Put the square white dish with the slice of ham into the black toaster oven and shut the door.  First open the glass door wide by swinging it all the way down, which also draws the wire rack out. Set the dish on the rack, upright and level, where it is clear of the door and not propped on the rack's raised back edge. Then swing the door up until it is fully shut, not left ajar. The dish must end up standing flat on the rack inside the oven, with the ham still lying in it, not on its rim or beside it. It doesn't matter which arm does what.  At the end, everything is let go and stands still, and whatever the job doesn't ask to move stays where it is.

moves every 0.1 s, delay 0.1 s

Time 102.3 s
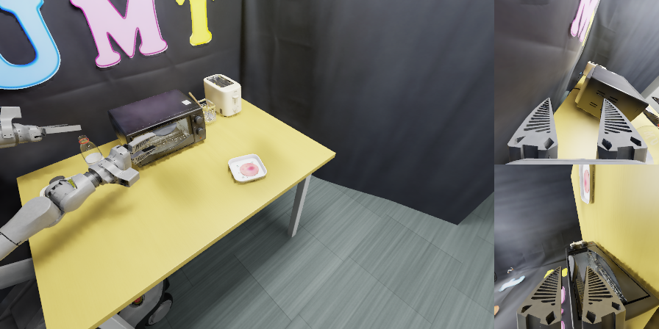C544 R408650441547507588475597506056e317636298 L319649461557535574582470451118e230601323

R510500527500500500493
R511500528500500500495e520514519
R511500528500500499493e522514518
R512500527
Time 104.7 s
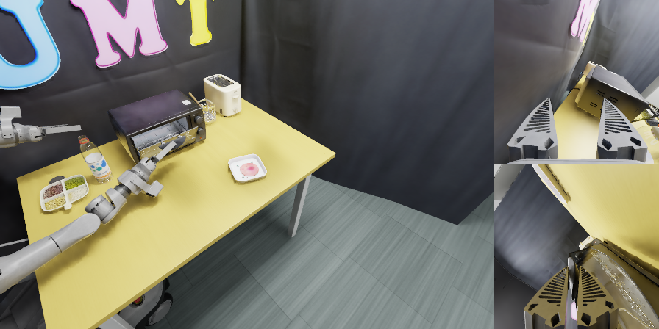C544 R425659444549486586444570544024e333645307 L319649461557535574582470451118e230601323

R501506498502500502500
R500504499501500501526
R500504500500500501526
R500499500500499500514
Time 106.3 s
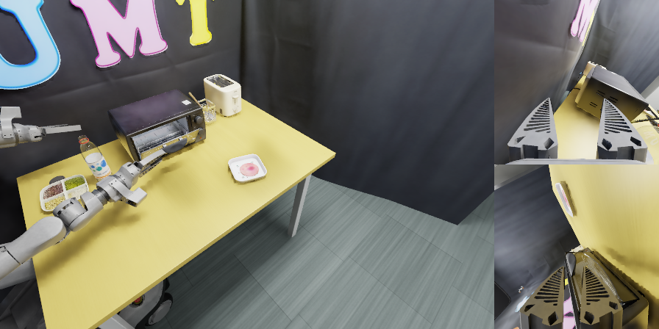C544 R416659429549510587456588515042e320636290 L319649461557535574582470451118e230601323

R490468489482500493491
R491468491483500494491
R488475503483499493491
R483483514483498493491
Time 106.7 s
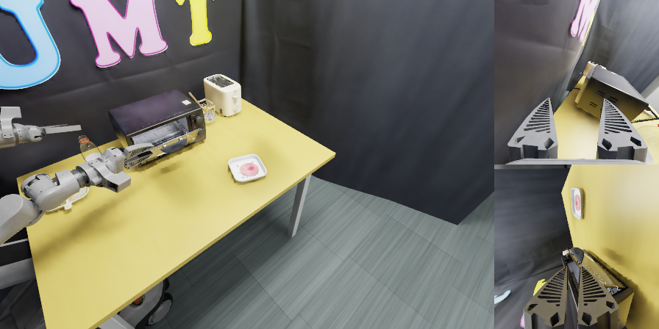C544 R409648426548528583466593489026e316632288 L319649461557535574582470451118e230601323

R483489523485497494491
R484494527487497494491
R488496521492497495493
R494510515493497495495
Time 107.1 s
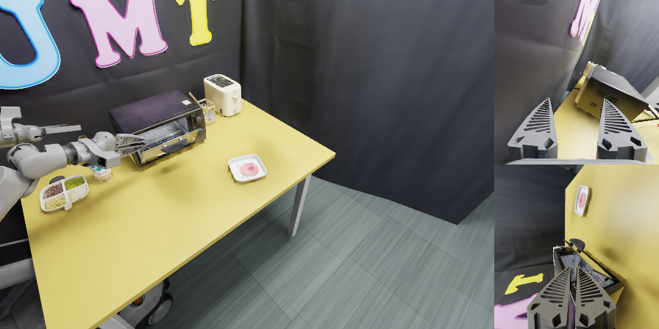C544 R402646434548541578475591467011e316635298 L319649461557535574582470451118e230601323

R495527512490495494495e504504513
R494529512490495494495e503503512
R507525499490494492500
R517523488489492489500
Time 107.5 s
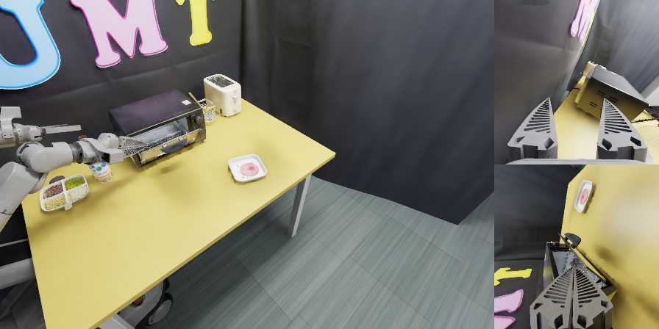C544 R400655438547547575485588454000e318637303 L319649461557535574582470451118e230601323

R513513490493494492500
R511513488493494492506e505501492
R514519483490492489500e506501489
R512526481489491488500
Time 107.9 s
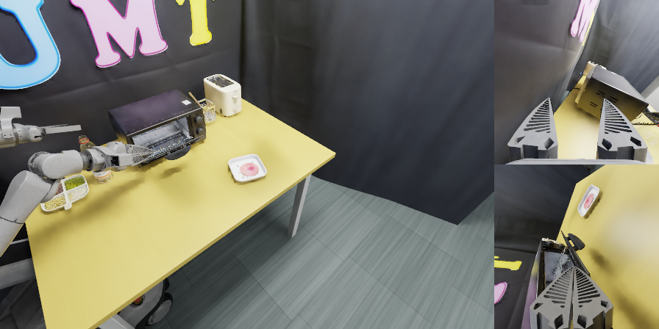C544 R407662434546549574502583444000e325641299 L319649461557535574582470451118e230601323

R509525485490491488500
R505520490493494492500
R503518492494495493500e501499494
R504518492494495492500e499498495
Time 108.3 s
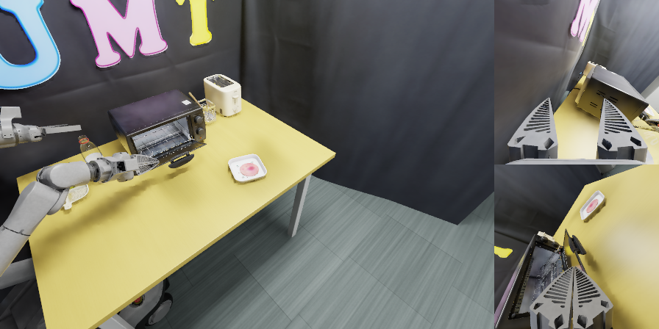C544 R410669429545551573520574436000e330642294 L319649461557535574582470451118e230601323

R502518493494495494500
R502515494495496495500
R502510496497498496500
R502508497496497495500
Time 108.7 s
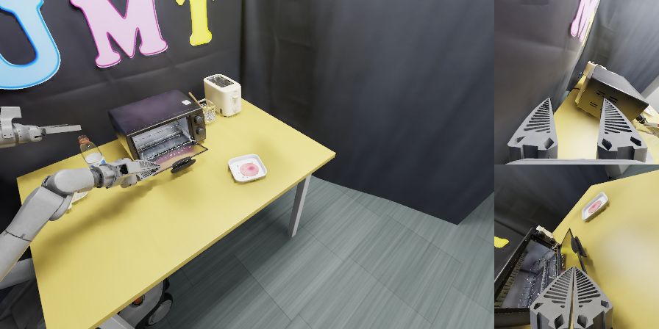C544 R412674427545551573530568433000e332642291 L319649461557535574582470451118e230601323

R501509497495496494500
R501509497495495493500e504500496
R501508498495495493500e503500496
R500507498497497496500
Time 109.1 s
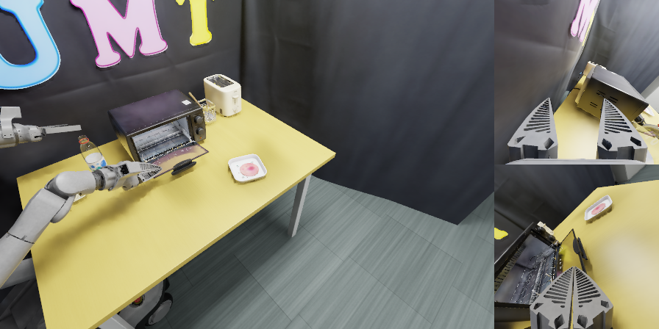C544 R412676426545551573539562432000e334642290 L319649461557535574582470451118e230601323

R500507498495495493500
R501507498492492488500
R500505499494494491500
R499503499498498497500
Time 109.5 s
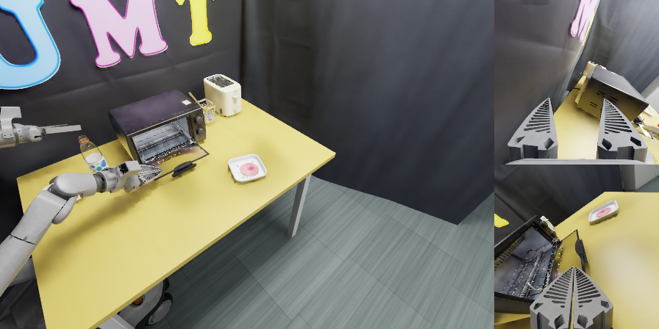C544 R413678426546551573551552431000e338643288 L319649461557535574582470451118e230601323

R499503499
R499503499
R499503499
R499503499
R499503499
R499502499
R499502499
R499503499
R499502499
R499502499
R499502499
R515487498498502499490
R530472497497505498500
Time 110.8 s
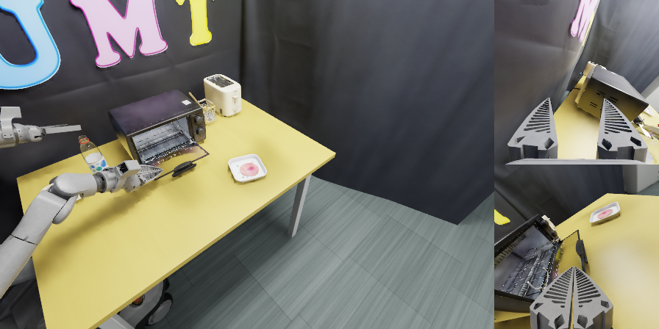C544 R413678425546552572552550431000e339643288 L319649461557535574582470451118e230601323

R538469498498506497514
R534474501499505498506e500508536
R528481501500504499500e495506534
R528488500500503499500
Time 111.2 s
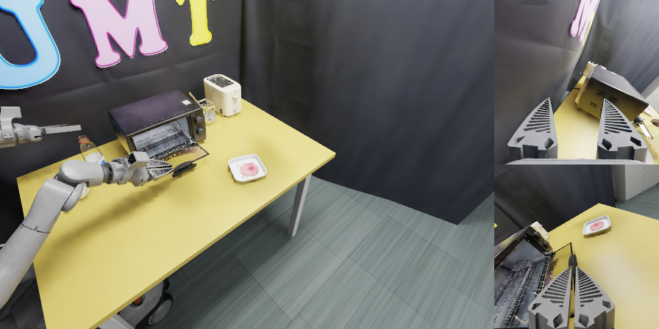C544 R427670424553554566548545425005e342646298 L319649461557535574582470451118e230601323

R534495497500503499506
R533497497500503499506e506503522
R532498498500502499507e504503524
R533499498500502499505
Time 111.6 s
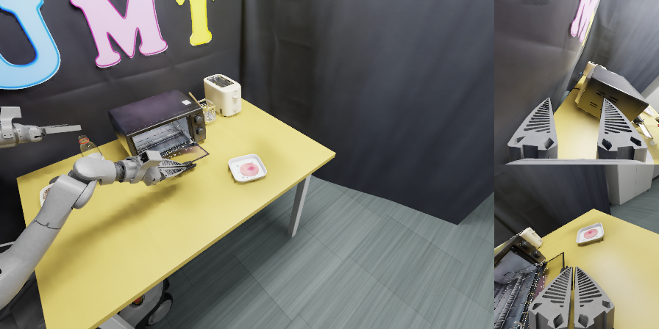C544 R440670421556554563545543422006e344648306 L319649461557535574582470451118e230601323

R533499498500503499500
R533499498500503499506
R535499498499502499506
R534498498499502499500e514501520
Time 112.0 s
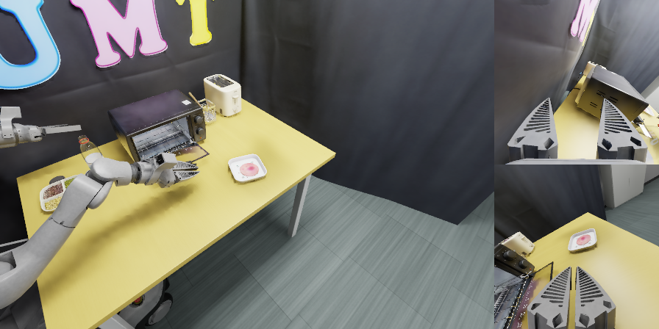C544 R454671419560555559542541419012e349649313 L319649461557535574582470451118e230601323

R534498498500502498506e512500520
R534499498500502499505
R533499497500502499500
R534497499500502498506
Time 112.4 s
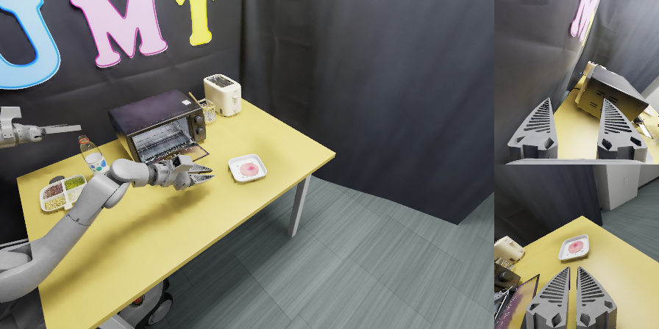C544 R468673417562555556540539417017e356649319 L319649461557535574582470451118e230601323

R536499497500503498506
R537497496500503498500
R537497497500503498505
R536497498500503498505
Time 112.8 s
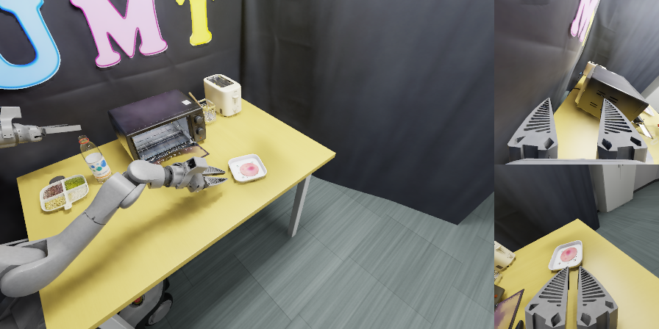C544 R481675415565555553538537415023e364649322 L319649461557535574582470451118e230601323

R532496498500503498500
R523495499
R518496503501502499500
R516498506500503499500
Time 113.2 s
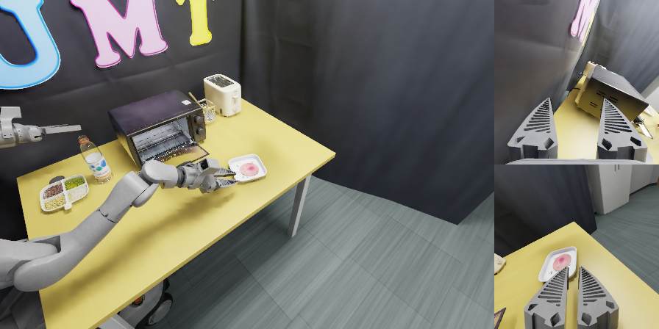C544 R491677414567555550536535414026e370648325 L319649461557535574582470451118e230601323

R513498508
R510498508
R509497506501501498500
R508496506
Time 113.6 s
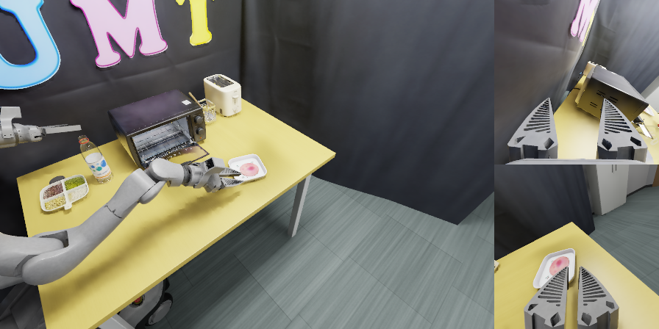C544 R495678416568555548534534412026e373647328 L319649461557535574582470451118e230601323

R507497505501501499500
R507496505e501498509
R507496505501502499500
R505497505
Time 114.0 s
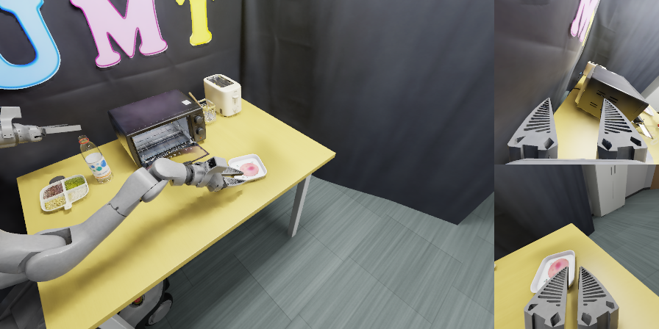C544 R497679418569555547533533412026e373647329 L319649461557535574582470451118e230601323

R503496504
R503495502
R502495502
R502495502
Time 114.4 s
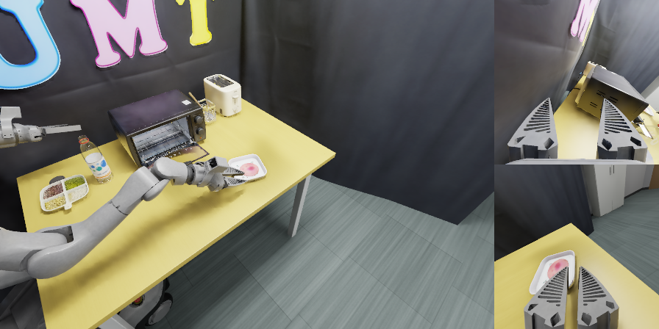C544 R498680418569555546533534412026e373647331 L319649461557535574582470451118e230601323

R502494502
R502494502
R501496502
R501497501
hold
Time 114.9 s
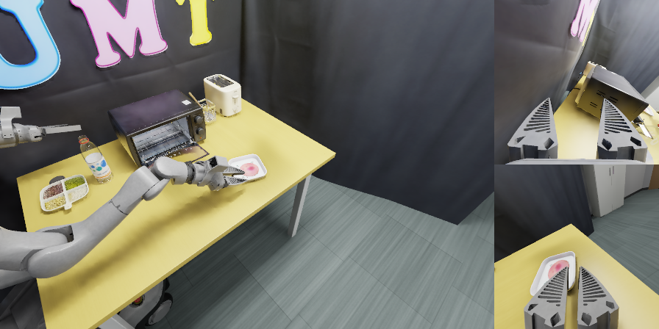C544 R498679419570554547532534412026e373647331 L319649461557535574582470451118e230601323

hold
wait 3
R514503505
R527506511
R521503508
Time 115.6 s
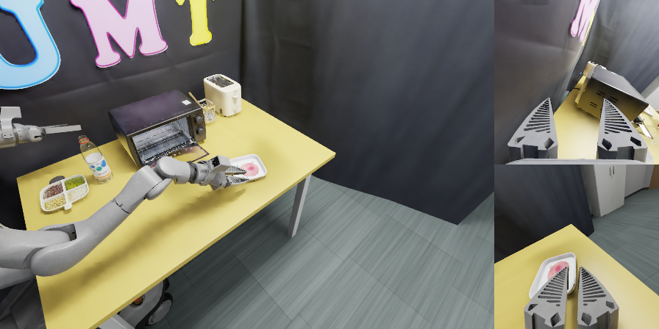C544 R501679420570554547532534412026e375646332 L319649461557535574582470451118e230601323

R515507509
R514515511
R510517509
R505514507
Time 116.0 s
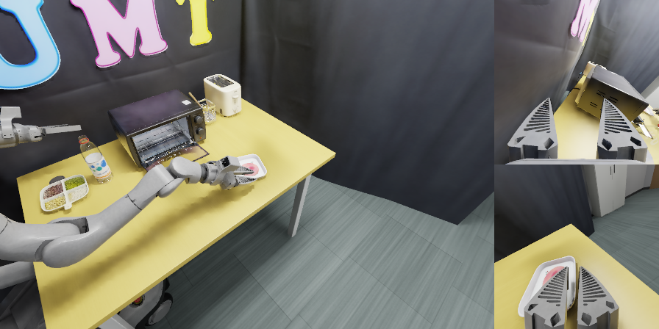C544 R508684424570554547532534412026e380644336 L319649461557535574582470451118e230601323

R501511504
R500507502
R499504501500499500474
R499502501500499500474
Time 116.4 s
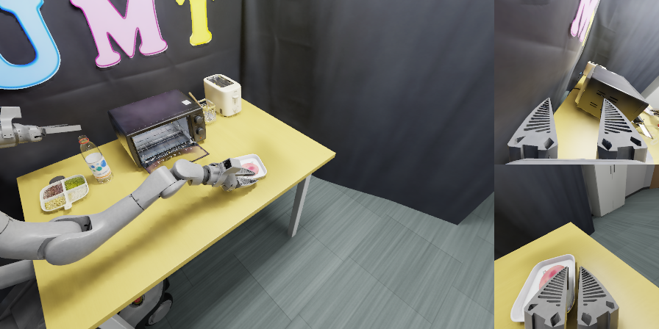C544 R509687426570554547532534412016e381643337 L319649461557535574582470451118e230601323

R500502500499500500494
R499502500
R499502499
R500502499
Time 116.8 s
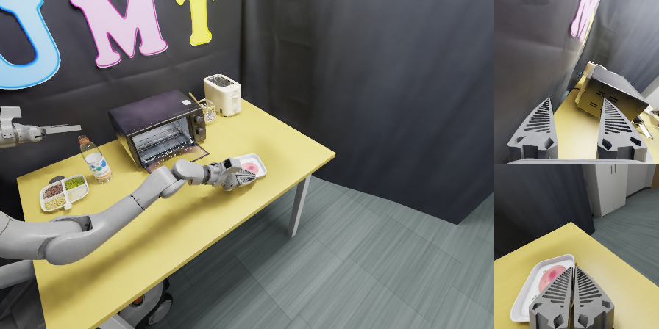C544 R509687426570554547533534412004e381643337 L319649461557535574582470451118e230601323

R500484499
R499466499
R500453502
R500453503
R500471503
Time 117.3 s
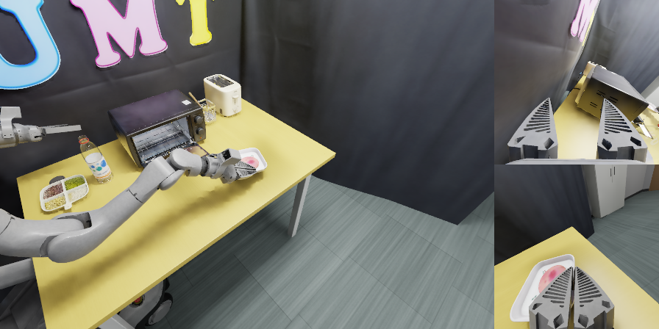C544 R509675425570555546532533411004e383642339 L319649461557535574582470451118e230601323

R500489503
R499499501
hold
hold
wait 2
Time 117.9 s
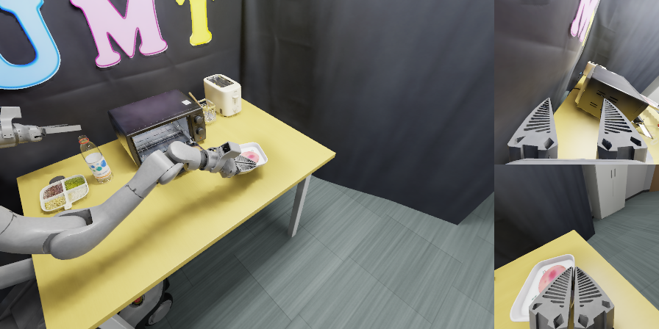C544 R509670426570554546533533412004e384641340 L319649461557535574582470451118e230601323

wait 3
R485498501500496500497
R470497502500493500497
R463500501500491500497
R477502499500495500497
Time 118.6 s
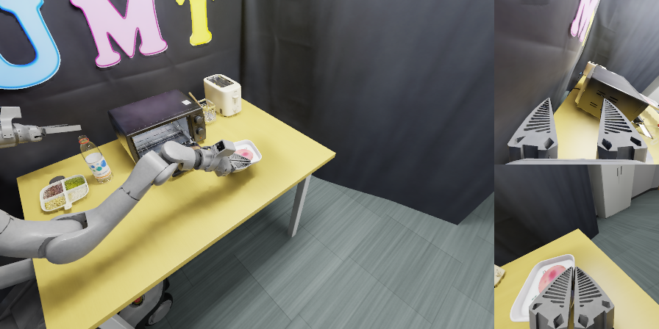C544 R501667427567554552539534414004e381643337 L319649461557535574582470451118e230601323

R477502499499495500497
R469499501499492500497
R463500501499491501497
R478502499499495500497
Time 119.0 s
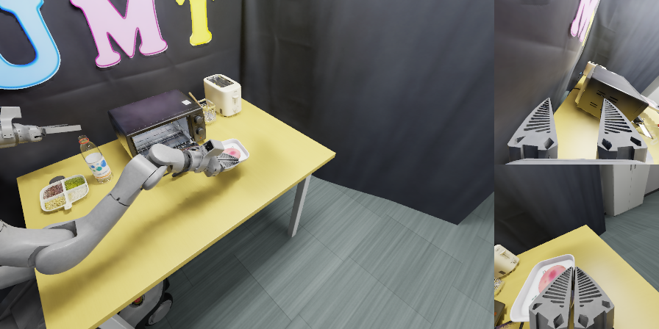C544 R490666428562554558547534418004e378645332 L319649461557535574582470451118e230601323

R478501499500495500497
R468499501500492500497
R462499501499491500497
R478502499499495500497
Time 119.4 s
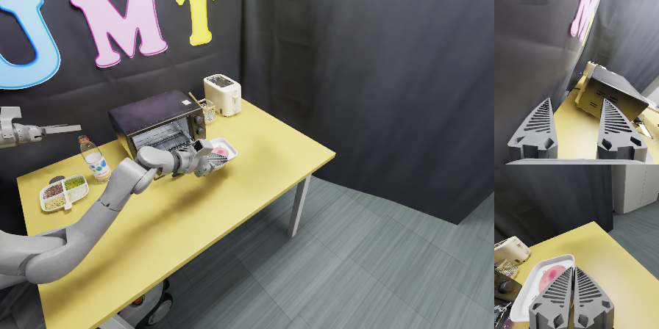C544 R478665428556554563554534423004e375647327 L319649461557535574582470451118e230601323

R478502500500495500497e499503482
R468499501500492500497e499503477
R464498500499492500497
R478502499499495500497
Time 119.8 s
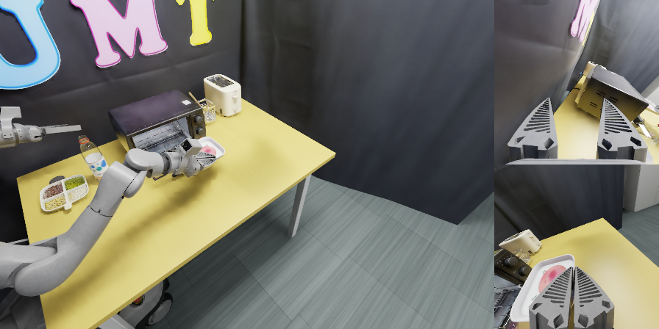C544 R467663429550553569561535429004e373648321 L319649461557535574582470451118e230601323

R478502501499495500497e501501483
R468500503499493500497e501500479
R467498502500493500497
R469500508500495500497
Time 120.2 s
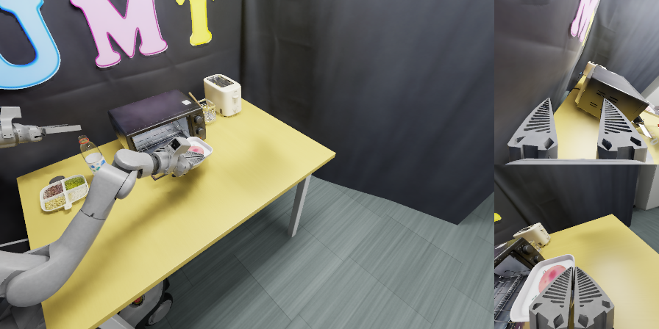C544 R456663430543554572567534434004e372649315 L319649461557535574582470451118e230601323

R467502516499495500497
R475502514499497500497e499500495
R480502518e499500499
R481502523
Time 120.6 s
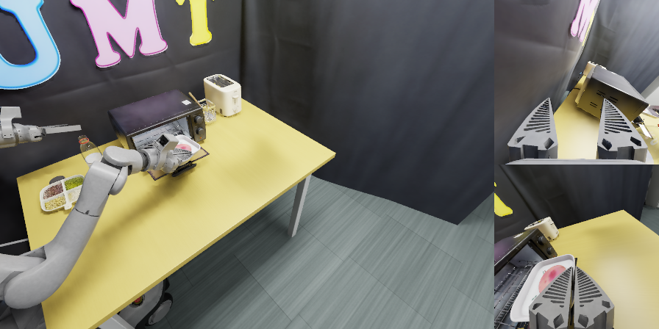C544 R443663435539555574571534438004e370649314 L319649461557535574582470451118e230601323

R485501521
R485500522
R482501526
R484500523
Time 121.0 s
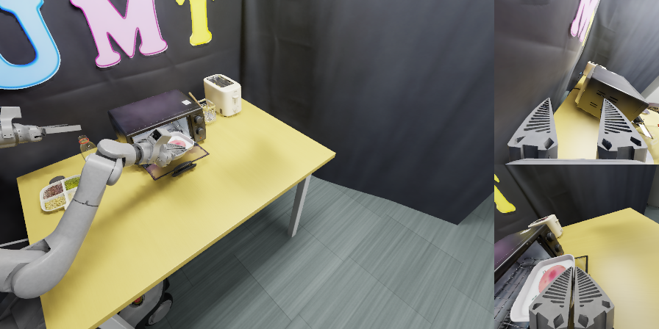C544 R435665445539555574571533438004e367649318 L319649461557535574582470451118e230601323

R485500523
R484501525e482499520
R486500521e481498519
R484501519
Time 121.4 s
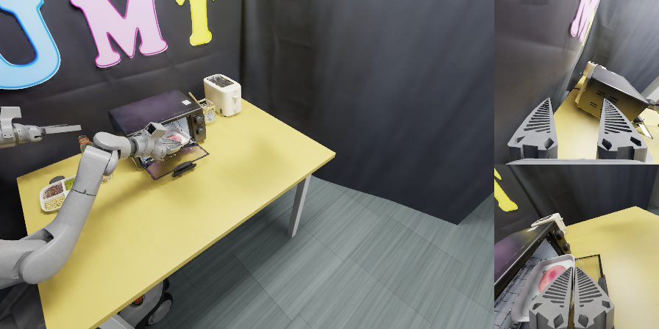C544 R429665454540554574571533437004e362649325 L319649461557535574582470451118e230601323

R486503516
R492501512
R495501509e488498508
R495501508e486498508
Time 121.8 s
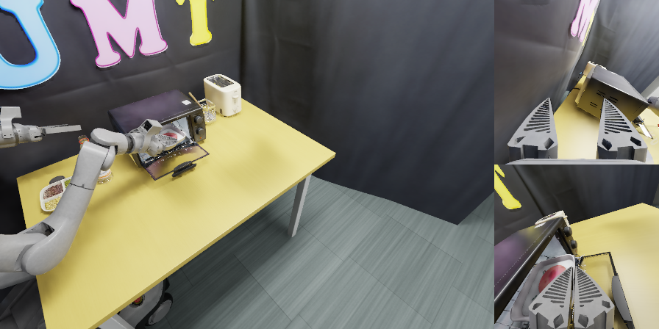C544 R424666459539554574571533438004e359648329 L319649461557535574582470451118e230601323

R490503508
R492504506
R495503504
R498504503
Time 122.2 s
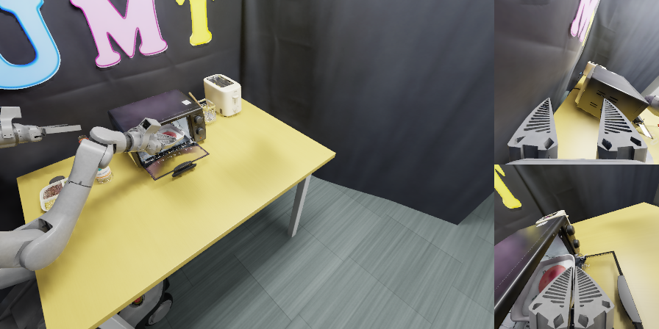C544 R422666461539555574571533438004e355648331 L319649461557535574582470451118e230601323

R500505502e491499501
R500506501e490499501
R497507500
R498506500500499500516
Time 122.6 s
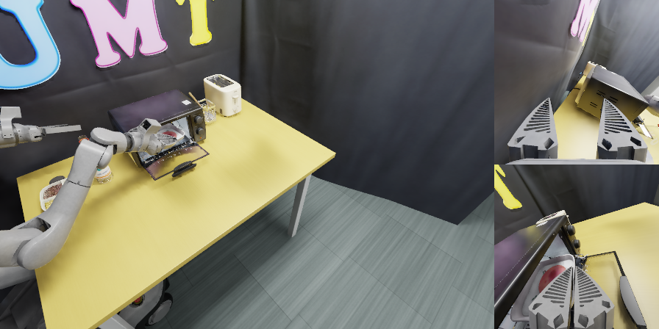C544 R422667462539554574571534438004e354647332 L319649461557535574582470451118e230601323

R499504500500500500516
R501503499500500500512
R500502499
R500503499
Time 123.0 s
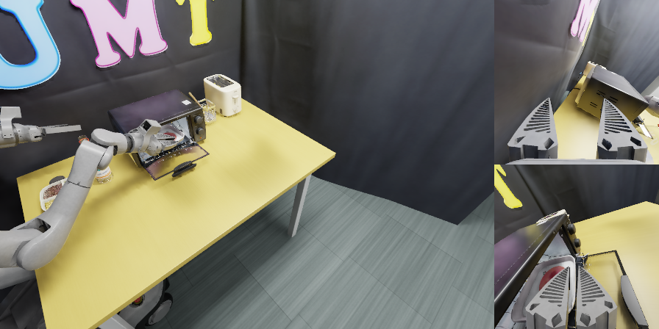C544 R421668463539554575571534439018e353648331 L319649461557535574582470451118e230601323

R500503499
hold
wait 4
R501489493
R501477487
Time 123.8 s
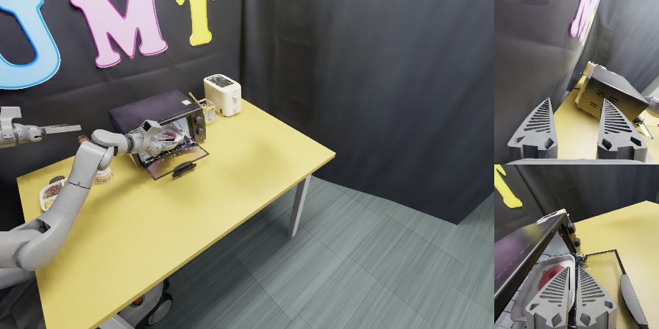C544 R422668462539554575571534439018e354648330 L319649461557535574582470451118e230601323

R496483477500497498500
R492494469501494495500
R492503469500494495500
R493505468500495495494
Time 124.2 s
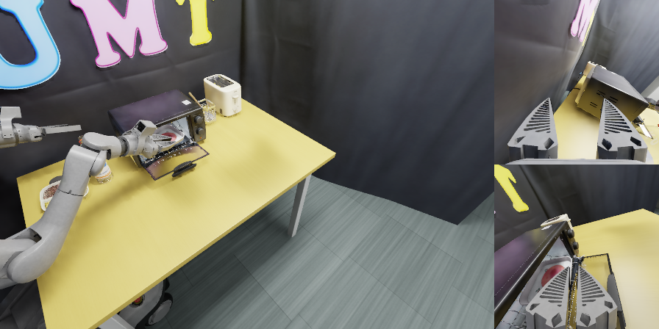C544 R421662452538551577575532442018e354649322 L319649461557535574582470451118e230601323

R493503466500494495494
R494505463500493494500
R492505463500493494500
R492507461500494494500
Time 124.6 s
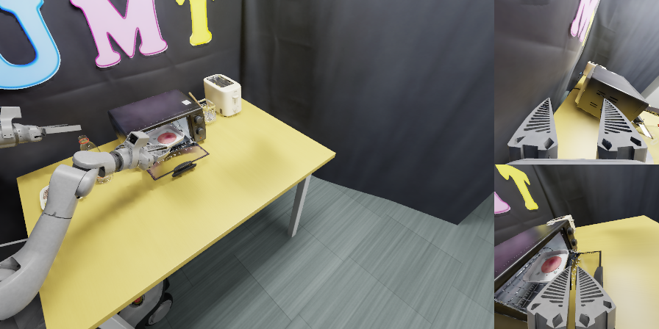C544 R419662439535547581582526450012e356649302 L319649461557535574582470451118e230601323

R492506463500493494500
R491507463500493494495
R490507463500493494495
R489508463500493495500
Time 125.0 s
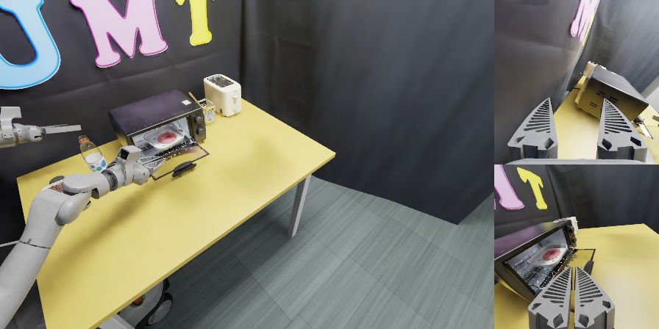C544 R418663425531542585589519458005e357641279 L319649461557535574582470451118e230601323

R488514465500493494496
R487519467500492493500
R490518476499494496500
R491524485500494496500
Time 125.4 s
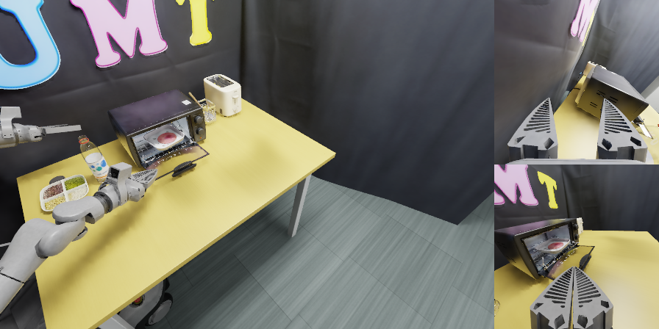C544 R414667412526539588594511467000e354629261 L319649461557535574582470451118e230601323

R492531490501493494500
R492528492500494496500
R494527500501495496500
R494531508501494494500
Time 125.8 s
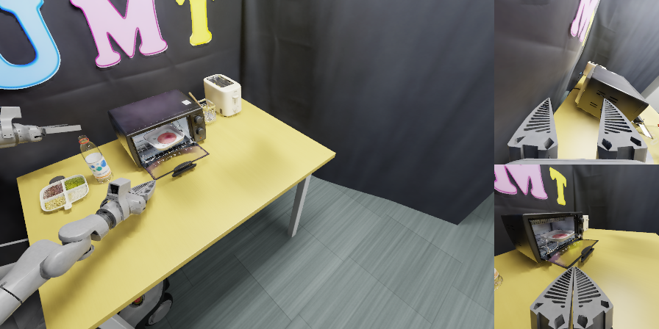C544 R411678408521536591597504476000e354626257 L319649461557535574582470451118e230601323

R500519507501496496500
R505505519
R505503532
R507502527
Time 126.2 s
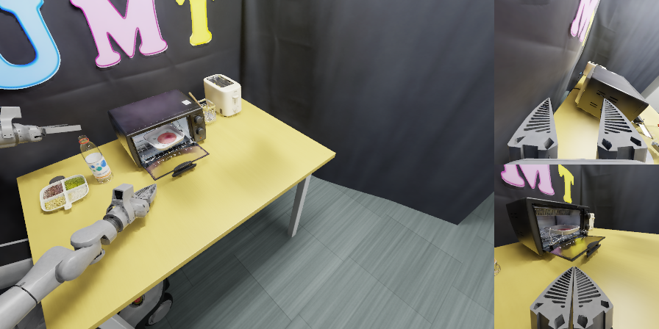C544 R409686414517535592598501481000e356630262 L319649461557535574582470451118e230601323

R508499525
R506501527
R505486519
R504469509
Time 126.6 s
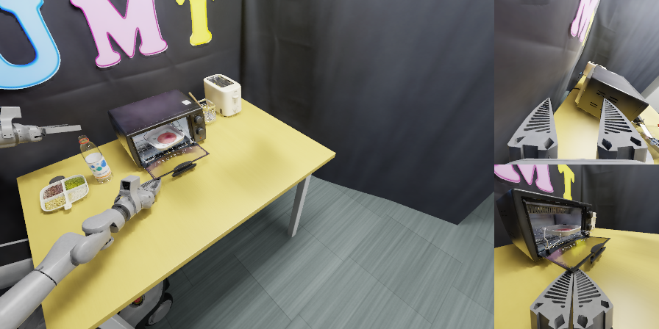C544 R411686423517535592598500481000e359636269 L319649461557535574582470451118e230601323

R499457508
R494457509e499502503
R489459514e499506509
R486460519
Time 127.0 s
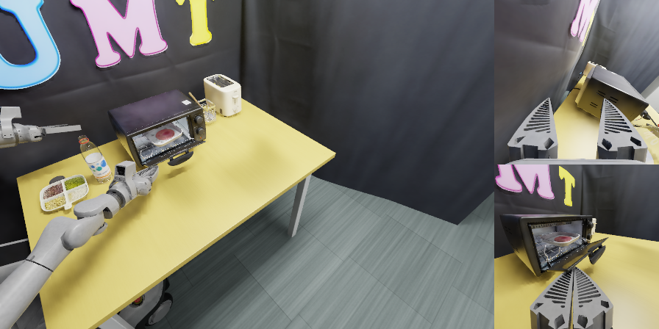C544 R410672426518535592598500481000e361636270 L319649461557535574582470451118e230601323

R483463523
R481466526
R482473525
R485479522
